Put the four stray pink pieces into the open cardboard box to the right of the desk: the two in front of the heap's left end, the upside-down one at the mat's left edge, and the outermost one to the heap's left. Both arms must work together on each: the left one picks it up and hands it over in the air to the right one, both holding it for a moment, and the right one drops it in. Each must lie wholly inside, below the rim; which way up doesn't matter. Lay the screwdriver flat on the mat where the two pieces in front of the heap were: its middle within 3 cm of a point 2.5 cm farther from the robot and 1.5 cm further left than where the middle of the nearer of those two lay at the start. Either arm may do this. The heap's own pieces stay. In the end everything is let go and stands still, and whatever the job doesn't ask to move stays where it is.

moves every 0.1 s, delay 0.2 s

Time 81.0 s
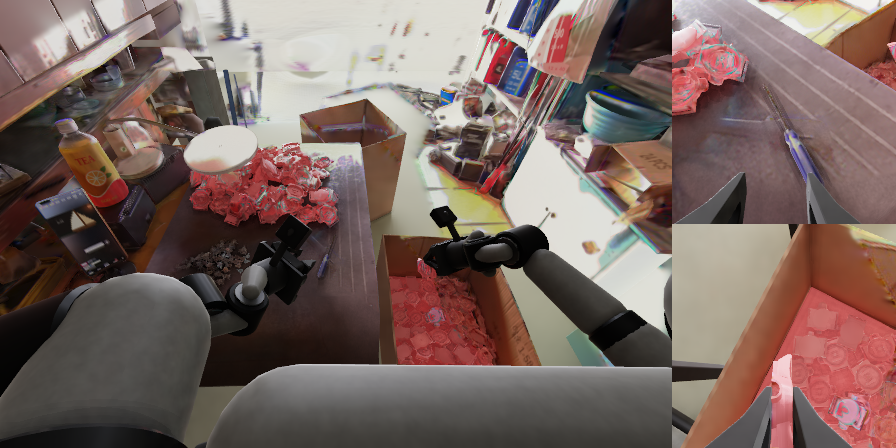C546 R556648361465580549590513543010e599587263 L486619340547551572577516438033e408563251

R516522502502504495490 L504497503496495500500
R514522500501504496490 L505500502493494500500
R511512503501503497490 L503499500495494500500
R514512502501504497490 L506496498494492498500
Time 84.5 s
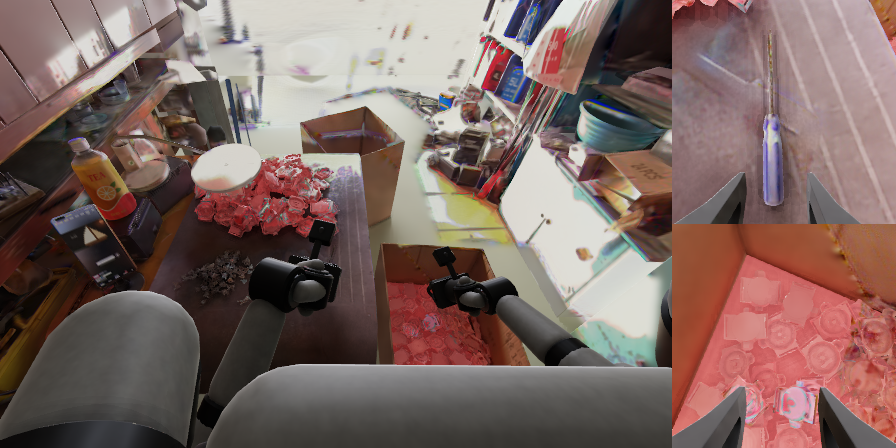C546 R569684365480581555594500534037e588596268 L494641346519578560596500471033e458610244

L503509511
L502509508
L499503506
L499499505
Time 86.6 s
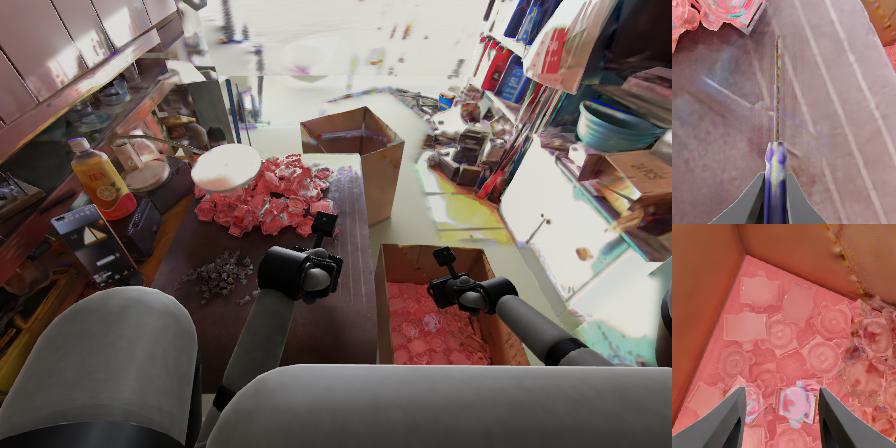C546 R569684365480581555594500534037e588596268 L494635349518578560595501470011e462610247

L502496500
L502496500
L502496500
L502496500
L501497500
L500498500
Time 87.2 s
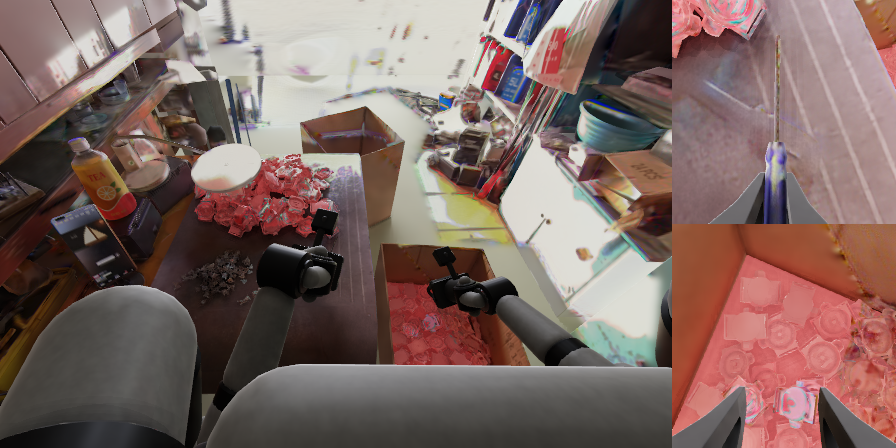C546 R569684365480581555594500534037e588596268 L494635349519578560595500470011e462610247

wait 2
L492499501
L484499502500499500490
L470500504500497500490
L464501504500497500490
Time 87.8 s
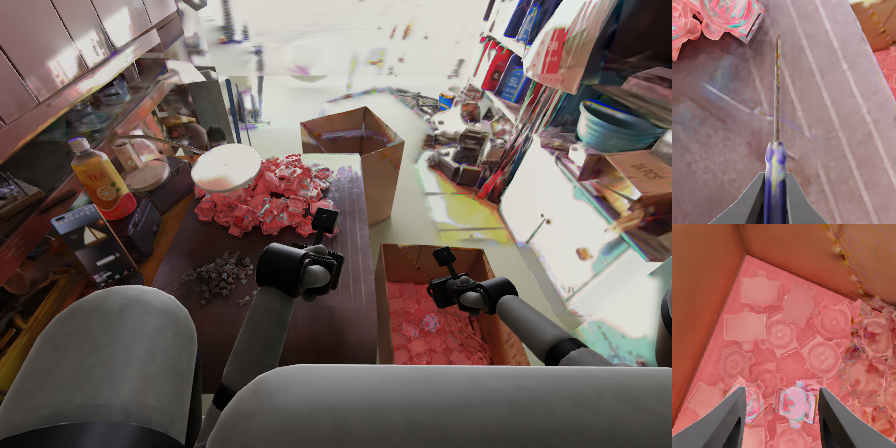C546 R569684365480581555594500534037e588596268 L492634349518577561596500471011e461610247

L463502504500497501490
L465503502
L465502503500498499490
L462502504500497500490
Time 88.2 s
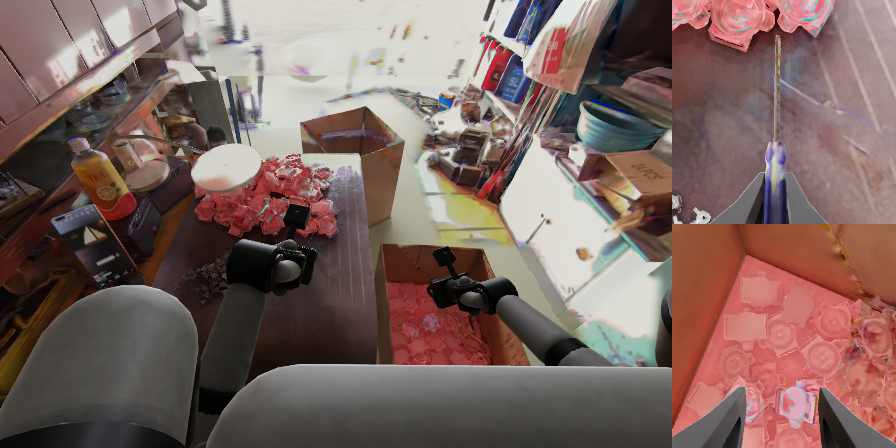C546 R569684365480581555594500534037e588596268 L478634351516577561597500474011e456609246

L477502502
L476503502500499500490e483493497
L469503503500498499490e479491497
L455504505500496502490
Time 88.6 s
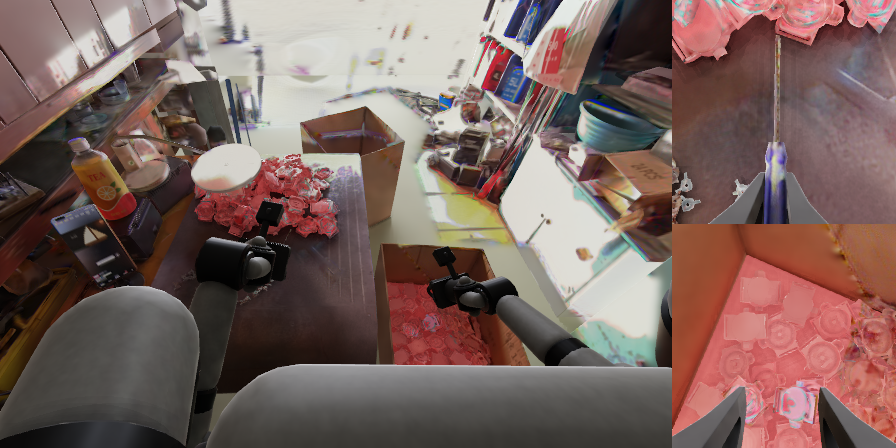C546 R569684365480581555594500534037e588596268 L469634352515577562597500477011e451608246

L472502504
L475501504500499500490
L468500505500498499490
L456500506501496501490
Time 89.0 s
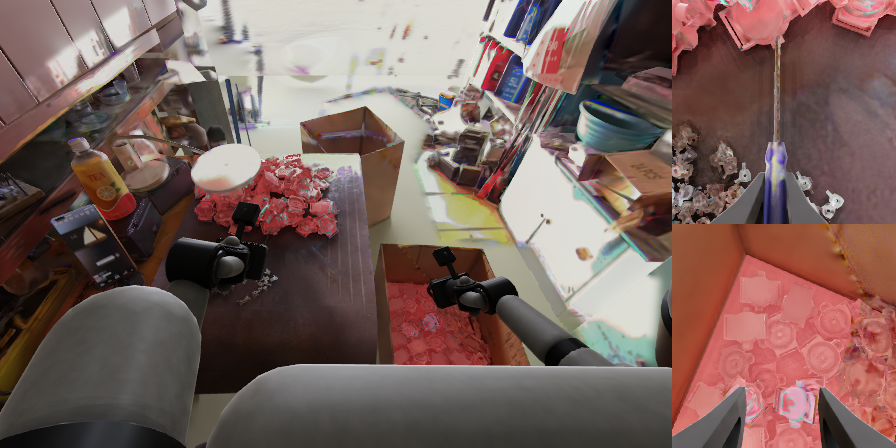C546 R569684365480581555594500534037e588596268 L456635353513577562598499480011e445605245

L474500504
L475502503500499500490e485491500
L468502504500498500490e483489501
L455500506500496502490
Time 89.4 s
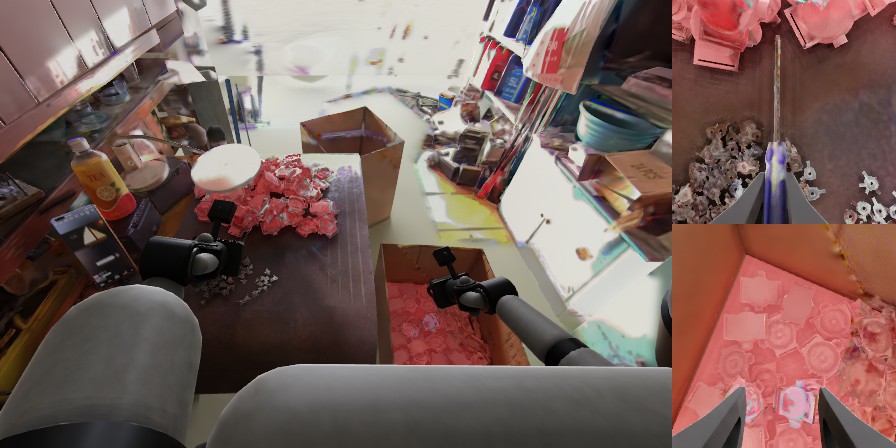C546 R569684365480581555594500534037e588596268 L445636355512577563598499483011e441603245

L471498505
L473499504500499500490
L468500505501498499490
L457500505501496501490
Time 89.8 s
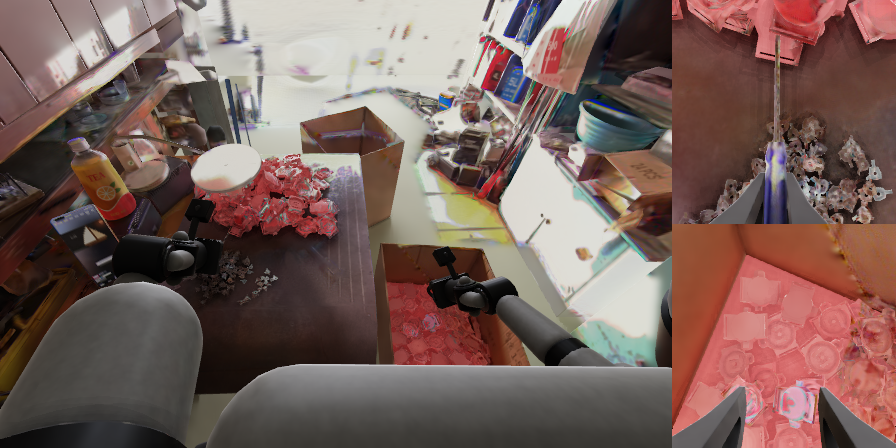C546 R569684365480581555594500534037e588596268 L433636356508578563599500486011e436600246

L473499504
L474502505
L468504507500498500490
L467504504500497501490
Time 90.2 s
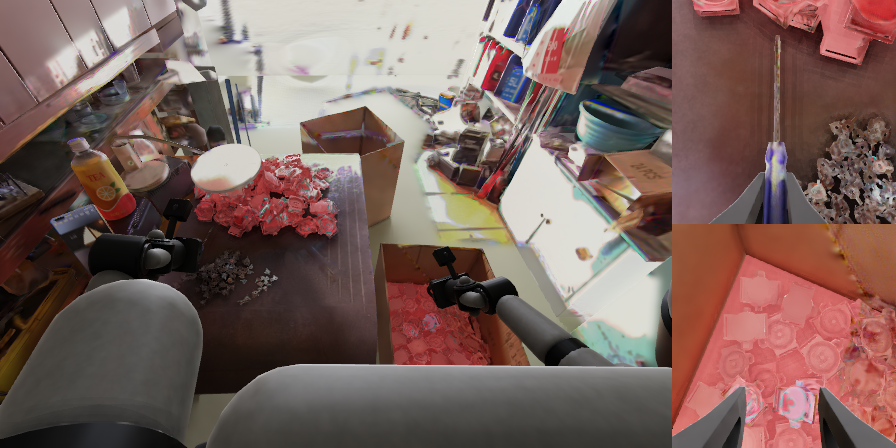C546 R569684365480581555594500534037e588596268 L421637358507577563599500489011e433598247

L480507505
L488514505
L492516503
L498513501
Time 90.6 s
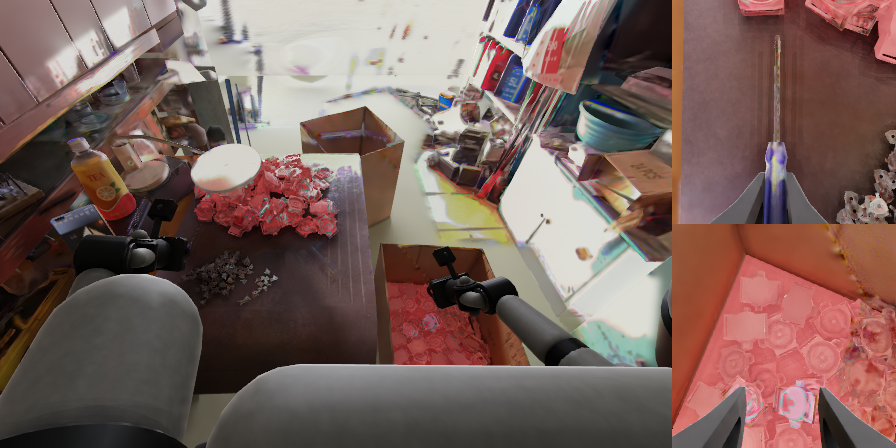C546 R569684365480581555594500534037e588596268 L412640360505577564600500492011e431596249

L498505501
L497502500
L498500500500500500519
L498501500500500500519
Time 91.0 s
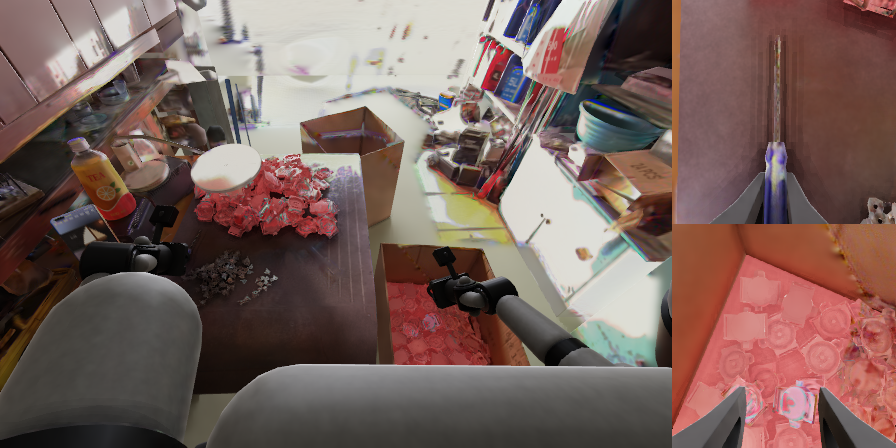C546 R569684365480581555594500534037e588596268 L411644360505577563600500492011e431596249

L498495496500500500517
L498489493
L498478484
L497472477
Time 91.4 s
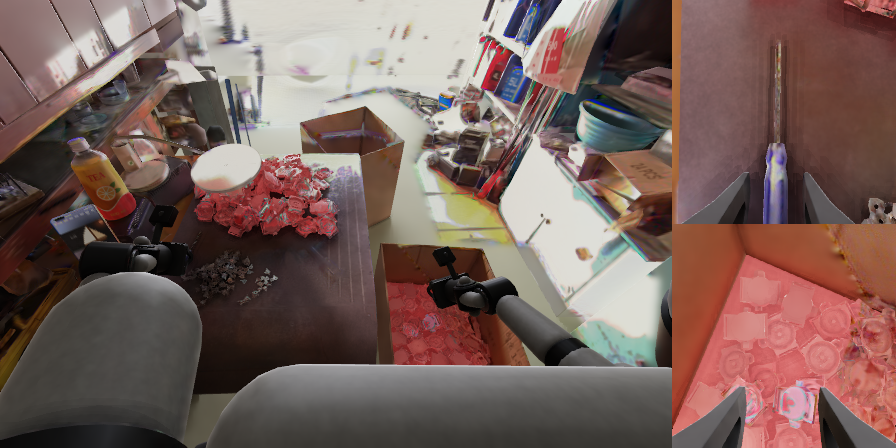C546 R569684365480581555594500534037e588596268 L411642360505577564600501492029e431596248

L498473475
L499478476
L501487482
L500494490
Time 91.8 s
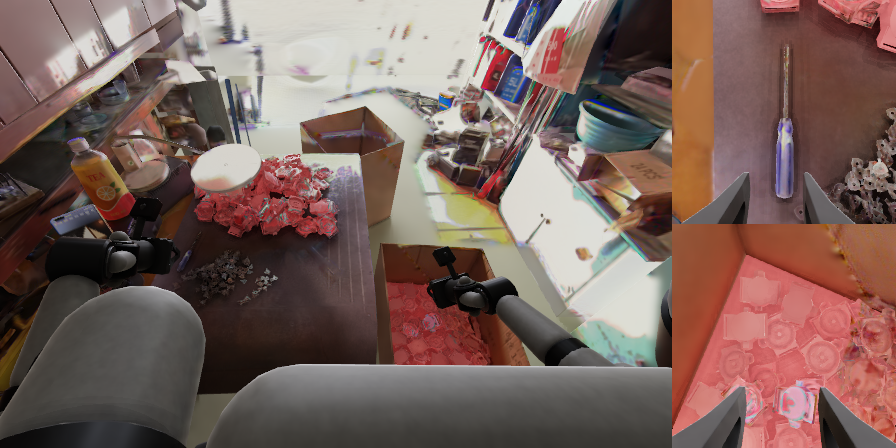C546 R569684365480581555594500534037e588596268 L410631352505576564600501492029e430596243

L501499495
L499498496
L500498497
L501499497
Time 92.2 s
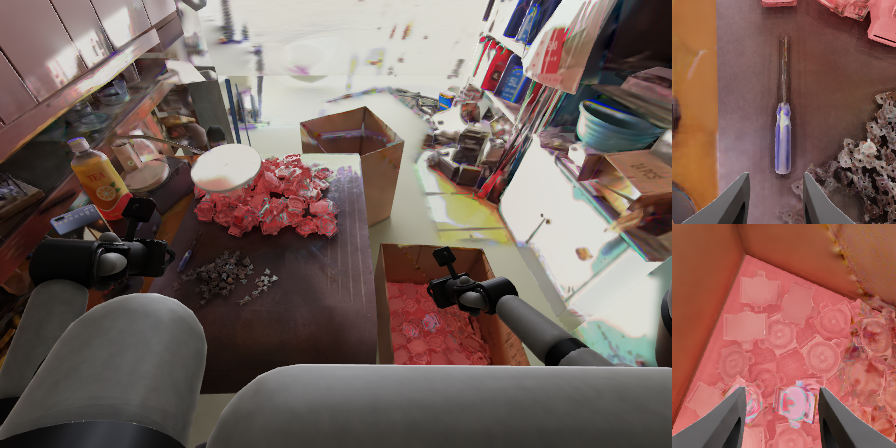C546 R569684365480581555594500534037e588596268 L410630350505577564600501492029e430596240

L501500497
L500500497
hold
hold
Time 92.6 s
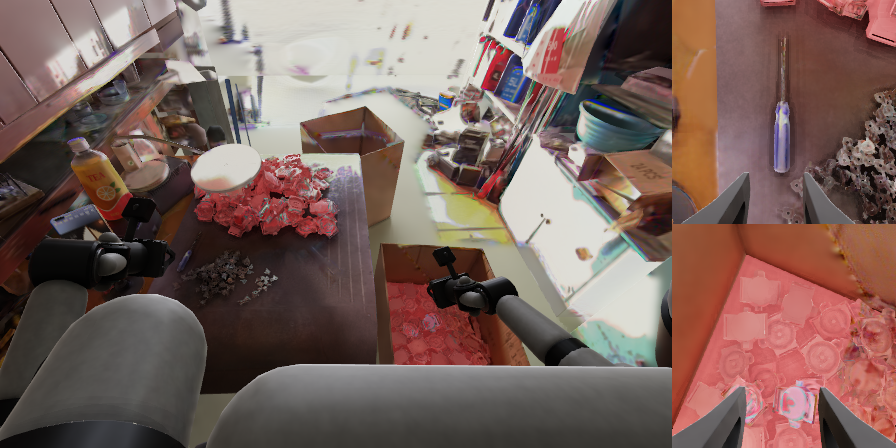C546 R569684365480581555594500534037e588596268 L410630350505577564600501492029e430596240

hold
hold
hold
hold
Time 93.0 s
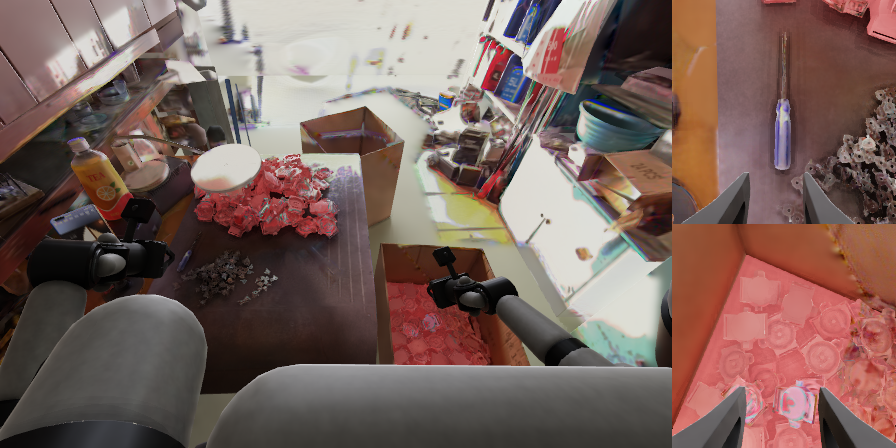C546 R569684365480581555594500534037e588596268 L410630349505577564600500492029e430596240

hold
hold
hold
hold
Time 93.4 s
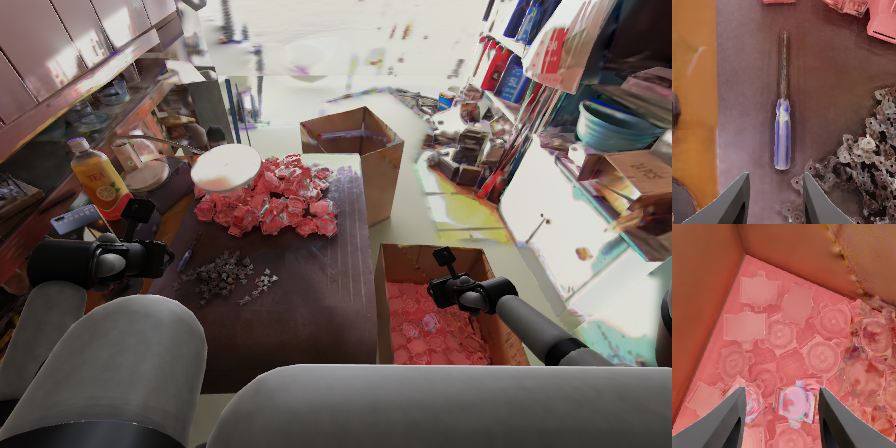C546 R569684365480581555594500534037e588596268 L410630349505577564600500492029e430596240

hold
hold
hold
hold
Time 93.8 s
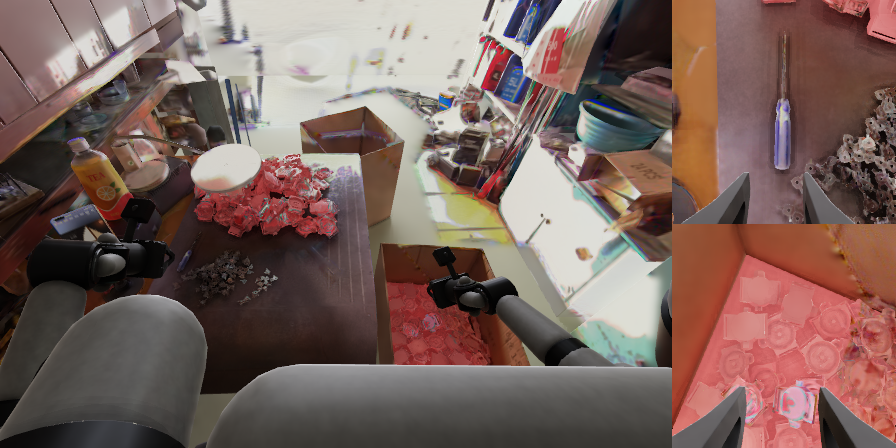C546 R569684365480581555594500534037e588596268 L410630349505577564600500492029e430596240

done
